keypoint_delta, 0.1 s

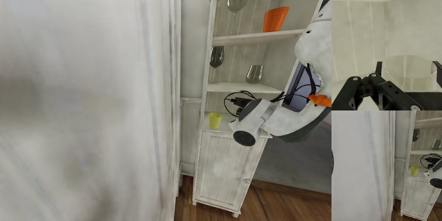R 505 255 589, 66 -1 75, 75 1 -66, 75. Camera 382, -1 38 92, 100 3 0

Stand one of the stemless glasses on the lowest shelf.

R517522527535503471473502521
